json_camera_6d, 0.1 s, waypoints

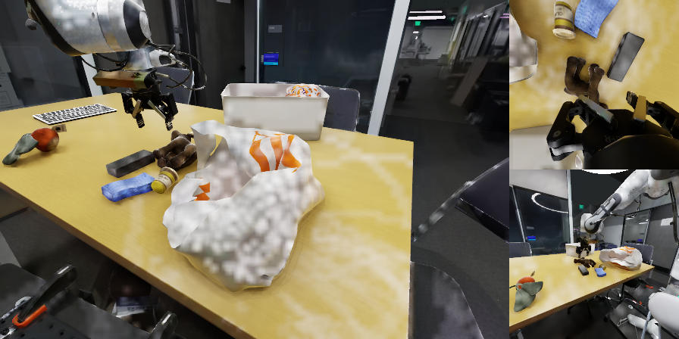R -288 -120 735, 2 83 56, -98 -11 19, 83. Camera 336, 1 -89 -46
{"arm": {"position": [-0.288, -0.120, 0.735], "rotation": [-0.219, 0.554, -0.803, -0.976, -0.106, 0.192], "gripper": 0.083}}

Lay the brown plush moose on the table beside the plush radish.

{"arm": {"position": [-0.242, -0.125, 0.768], "rotation": [-0.010, 0.597, -0.802, -1.000, -0.023, -0.005], "gripper": 0.083}}
